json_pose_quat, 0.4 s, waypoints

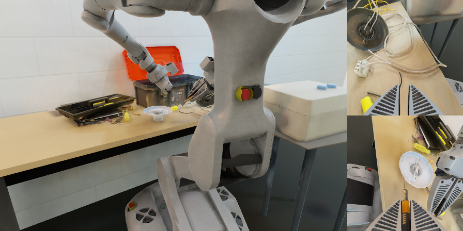R 435 -77 126, 41 52 -75, 88 -3 47, 14. L 554 -76 70, -1 -64 -77, -100 8 -5, 16. Camera -496 372 406, 88 -34 -34, -36 -93 0
{"right": {"position": [0.435, -0.077, 0.126], "rotation": [0.020, -0.624, -0.696, -0.353], "gripper": 0.014}, "left": {"position": [0.554, -0.076, 0.070], "rotation": [0.234, 0.632, -0.696, 0.247], "gripper": 0.016}}

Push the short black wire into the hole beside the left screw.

{"right": {"position": [0.434, -0.077, 0.125], "rotation": [0.021, -0.626, -0.696, -0.352], "gripper": 0.000}, "left": {"position": [0.560, -0.092, 0.059], "rotation": [0.245, 0.653, -0.671, 0.252], "gripper": 0.017}}
